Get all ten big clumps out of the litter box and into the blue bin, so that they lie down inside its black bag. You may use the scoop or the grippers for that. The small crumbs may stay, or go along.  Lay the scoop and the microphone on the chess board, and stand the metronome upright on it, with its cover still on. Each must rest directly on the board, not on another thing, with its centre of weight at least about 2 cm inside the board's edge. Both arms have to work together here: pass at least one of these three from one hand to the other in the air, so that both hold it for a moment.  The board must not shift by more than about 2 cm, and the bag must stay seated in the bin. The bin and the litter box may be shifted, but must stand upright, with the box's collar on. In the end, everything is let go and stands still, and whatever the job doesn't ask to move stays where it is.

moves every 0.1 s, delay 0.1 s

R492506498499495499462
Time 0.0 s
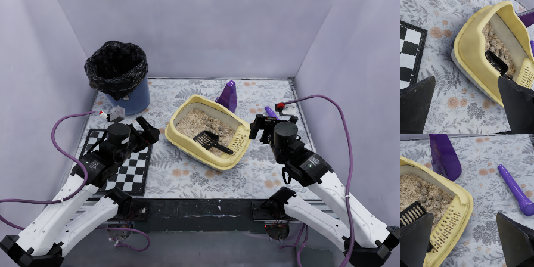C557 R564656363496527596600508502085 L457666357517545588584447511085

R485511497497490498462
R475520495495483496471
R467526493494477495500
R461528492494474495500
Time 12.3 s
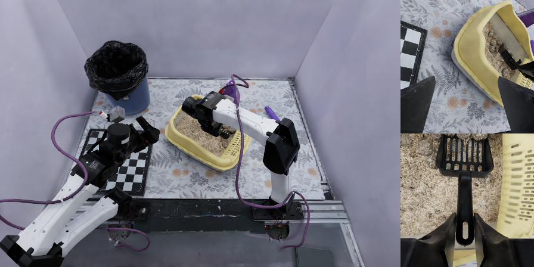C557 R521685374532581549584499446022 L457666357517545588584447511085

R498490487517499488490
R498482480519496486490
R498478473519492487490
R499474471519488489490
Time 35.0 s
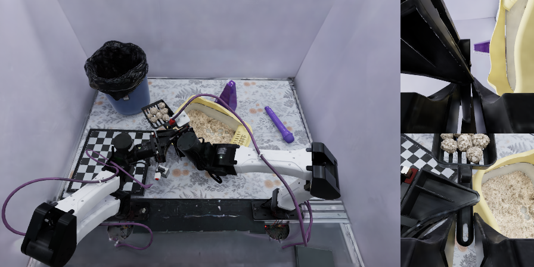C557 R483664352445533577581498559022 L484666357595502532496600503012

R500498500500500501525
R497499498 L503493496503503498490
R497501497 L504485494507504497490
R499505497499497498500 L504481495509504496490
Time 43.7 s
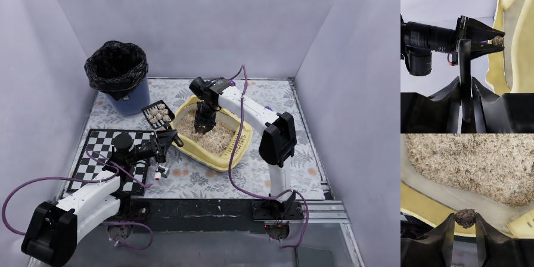C557 R505684374479596519597523492025 L484667357595503532496600502012

R477422516529491517490
R473420517530491518490
R478433515525493515490
R476435514525492515490
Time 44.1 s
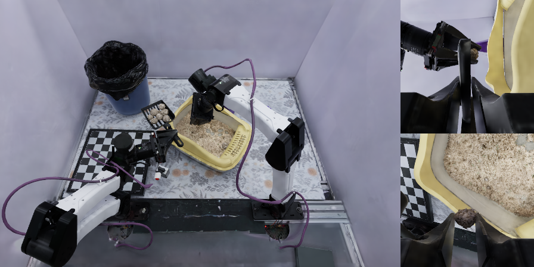C557 R499671376467588535594534504025 L484667357595503532496600502012

R474436514525491514490
R466437517528488514490
R460438518530486514490
R456450520530485512490
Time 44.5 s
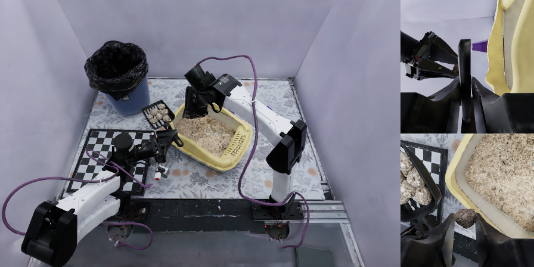C557 R489661378455577545589541519025 L484667357595503532496600502012

R455460523529485510490
R454471524528486508490
R457479524525487507490
R465480521522489507490
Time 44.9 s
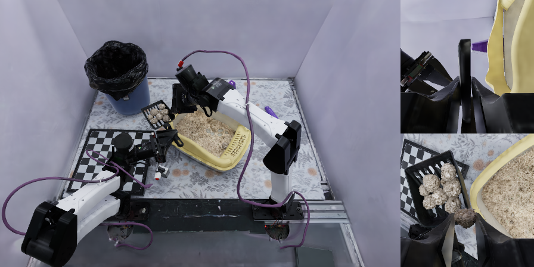C557 R479659380446568550584540537025 L484667357595503532496600502012

R471478517520490507490
R476478515518491507490
R478482512515492506490
R480486510513492506490
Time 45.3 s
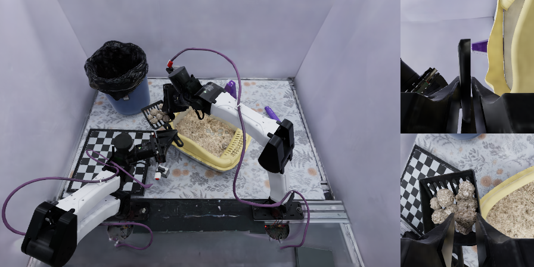C557 R471659383440560553579537548025 L484667357595503532496600502012

R484487508511493505490
R486486507510494505490
R486484506510494506490
R485484505510493506490
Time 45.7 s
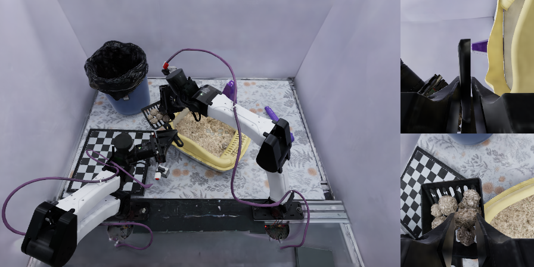C557 R468661384437557553577535553025 L484667357595503532496600502012

R485486505509493505490
R486485505509493505490
R489485504508495505490
R491484503507495505490
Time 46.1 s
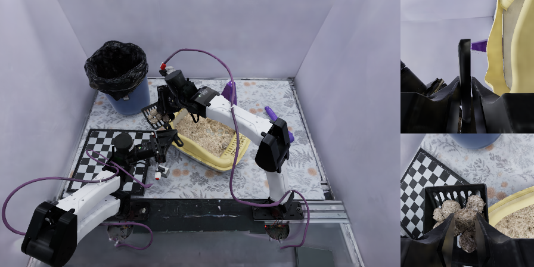C557 R466661385435554553575534557025 L484667357594503533496600501012

R493484503506496504490
R494484503506496504490
R494484503505497504490 L501499499
R495485503505497504490
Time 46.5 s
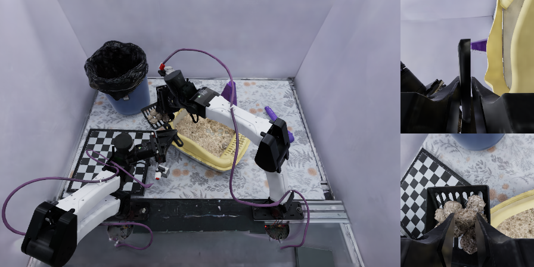C557 R465661385433553553574534559025 L484667358594503533496600501012

R496487503504498503490
R498489502503499503490
R500492501
R501493501
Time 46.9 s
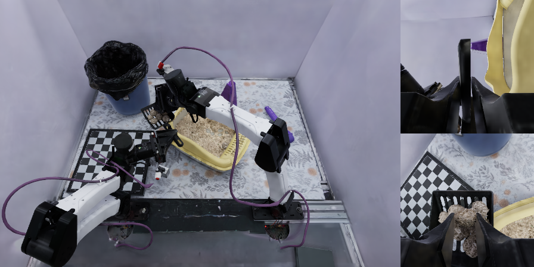C557 R463659386431549553571534562025 L484667358594503533496600501012

R502495501
R502497500
R503497500
R502497500
R502497500
R502497500
R502497500
R502497500
R502497500
R502497499
R502497499
R501497499500500500523
R502497499500500500523
